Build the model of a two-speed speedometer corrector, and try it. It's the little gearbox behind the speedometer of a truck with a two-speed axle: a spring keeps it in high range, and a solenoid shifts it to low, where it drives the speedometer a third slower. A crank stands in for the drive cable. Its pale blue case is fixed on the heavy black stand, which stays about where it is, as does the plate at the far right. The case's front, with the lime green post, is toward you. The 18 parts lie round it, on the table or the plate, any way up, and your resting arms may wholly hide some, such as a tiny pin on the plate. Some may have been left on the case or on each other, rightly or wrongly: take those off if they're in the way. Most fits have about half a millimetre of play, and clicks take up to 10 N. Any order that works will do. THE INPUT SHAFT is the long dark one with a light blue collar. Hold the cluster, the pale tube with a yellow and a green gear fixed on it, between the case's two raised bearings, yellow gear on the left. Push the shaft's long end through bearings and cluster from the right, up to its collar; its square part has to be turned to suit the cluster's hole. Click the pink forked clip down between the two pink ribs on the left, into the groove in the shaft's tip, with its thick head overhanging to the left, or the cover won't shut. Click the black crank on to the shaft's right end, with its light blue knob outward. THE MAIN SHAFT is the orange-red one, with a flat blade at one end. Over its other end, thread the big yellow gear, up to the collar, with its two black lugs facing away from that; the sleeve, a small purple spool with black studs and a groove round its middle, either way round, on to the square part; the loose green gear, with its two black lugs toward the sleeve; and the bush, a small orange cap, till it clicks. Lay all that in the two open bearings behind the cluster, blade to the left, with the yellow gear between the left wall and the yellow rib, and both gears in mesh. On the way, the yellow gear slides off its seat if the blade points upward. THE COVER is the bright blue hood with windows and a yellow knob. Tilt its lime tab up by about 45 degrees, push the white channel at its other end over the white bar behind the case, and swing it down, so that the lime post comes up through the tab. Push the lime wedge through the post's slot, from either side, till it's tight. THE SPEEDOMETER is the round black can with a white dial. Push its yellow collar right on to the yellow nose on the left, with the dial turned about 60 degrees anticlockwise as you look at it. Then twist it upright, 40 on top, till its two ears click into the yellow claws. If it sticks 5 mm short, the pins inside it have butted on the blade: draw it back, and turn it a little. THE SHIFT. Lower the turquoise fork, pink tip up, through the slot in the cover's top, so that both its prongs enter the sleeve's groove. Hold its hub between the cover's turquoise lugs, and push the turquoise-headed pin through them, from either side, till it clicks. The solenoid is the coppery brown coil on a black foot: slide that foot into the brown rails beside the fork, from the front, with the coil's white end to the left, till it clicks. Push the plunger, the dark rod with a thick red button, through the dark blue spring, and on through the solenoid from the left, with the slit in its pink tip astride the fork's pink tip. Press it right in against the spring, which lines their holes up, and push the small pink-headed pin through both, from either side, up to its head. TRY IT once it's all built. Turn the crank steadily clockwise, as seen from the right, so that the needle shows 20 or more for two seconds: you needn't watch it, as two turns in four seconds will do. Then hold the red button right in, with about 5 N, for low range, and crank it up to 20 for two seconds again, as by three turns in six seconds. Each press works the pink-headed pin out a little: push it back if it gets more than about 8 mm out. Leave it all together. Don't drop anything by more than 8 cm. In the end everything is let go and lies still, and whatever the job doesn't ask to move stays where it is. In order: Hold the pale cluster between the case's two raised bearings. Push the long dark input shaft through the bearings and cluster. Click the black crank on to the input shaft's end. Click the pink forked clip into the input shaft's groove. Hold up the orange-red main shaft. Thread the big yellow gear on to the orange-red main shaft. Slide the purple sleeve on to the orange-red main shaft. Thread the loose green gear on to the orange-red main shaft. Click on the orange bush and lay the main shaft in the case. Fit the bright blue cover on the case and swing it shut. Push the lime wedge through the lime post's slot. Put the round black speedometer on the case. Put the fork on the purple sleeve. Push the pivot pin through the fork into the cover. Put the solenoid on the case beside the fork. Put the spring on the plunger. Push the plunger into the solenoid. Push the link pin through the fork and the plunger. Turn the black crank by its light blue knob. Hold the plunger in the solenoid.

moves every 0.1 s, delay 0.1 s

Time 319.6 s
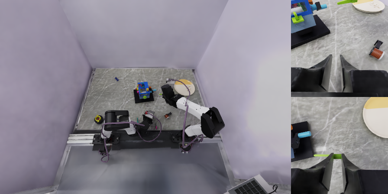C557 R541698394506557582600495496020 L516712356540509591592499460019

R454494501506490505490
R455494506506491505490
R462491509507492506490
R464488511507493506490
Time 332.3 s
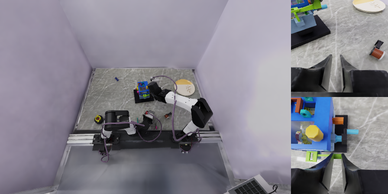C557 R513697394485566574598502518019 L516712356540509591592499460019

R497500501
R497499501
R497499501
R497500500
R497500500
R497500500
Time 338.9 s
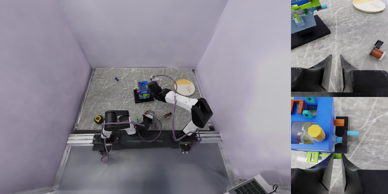C557 R513696395484565574598502519019 L516712356540509591592499460019

R500502500
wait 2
R499503498
R499505496
R500506494
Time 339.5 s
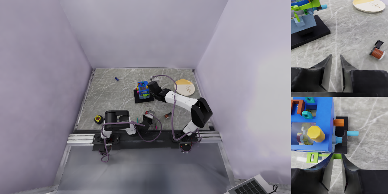C557 R513696395484565574598502519019 L516712356540509591592499460019

R500508493
R501511491
R503513490
R504514489
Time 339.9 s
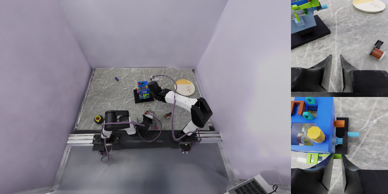C557 R512697396484565575598503519019 L516712356540509591592499460019

R504513488
R503511488
R503510488
R503509488
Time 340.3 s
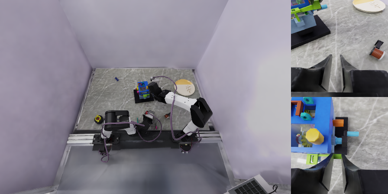C557 R513698396484564575598503518019 L516712356540509591592499460019

R503509488
R503509488
R502507488
R501503490
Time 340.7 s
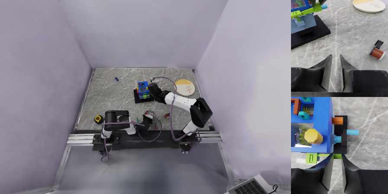C557 R513701394485565575598501519019 L516712356540509591592499460019

R501498495
R501497497
R500498499
hold
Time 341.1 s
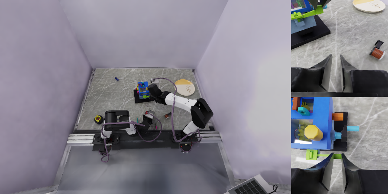C557 R514700393485565575598502518019 L516712356540509591592499460019

hold
hold
R498500500502499499490
R496499500503499499490
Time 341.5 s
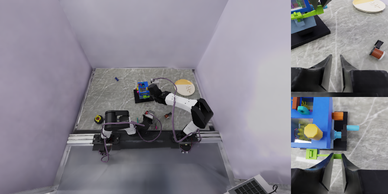C557 R514700392485565574598502518019 L516712356540509591592499460019

R493499500503499499490
R491499501503500499490
R491499501
R488499501
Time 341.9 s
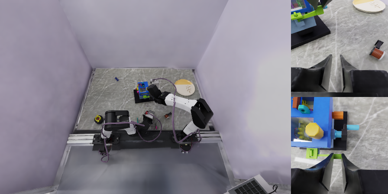C557 R514700392487565575598499518019 L516712356540509591592499460019

R485500501
R484500501
R482501501
R479501501500498502490
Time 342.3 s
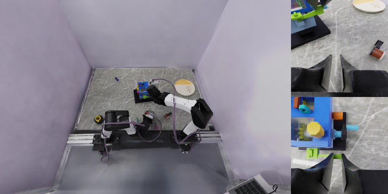C557 R514700392489563577599497517019 L516712356540509591592499460019

R479501502500498503490
R476501501499498504490
R474501501499497505490
R473501501499497505490
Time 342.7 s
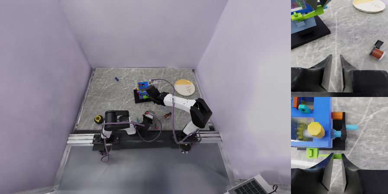C557 R513700392491564577599494516019 L516712356540509591592499460019

R470500500500497506490
R468500500500496507490
R467500500500496508490
R468500500499496508490
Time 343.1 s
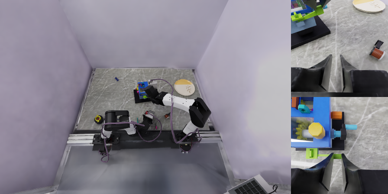C557 R513700392494563577599491515019 L516712356540509591592499460019

R468500500499495509490
R468501500499495509490
R468501500499495510490
R468501500499495510490
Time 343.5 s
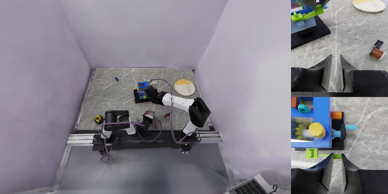C557 R513700391495564577599491514019 L516712356540509591592499460019

R468501500499495510490
R468501500499495510490
R468501500499495510490
R471501501499495510490
R474501502499495509490
R478501502500496508490
R483500502500496507490
R487500502500497506490
R492500502500497505490
R496501502500498504490
R501500502500498503490
R505500502
R507500502500499501490
R506500501
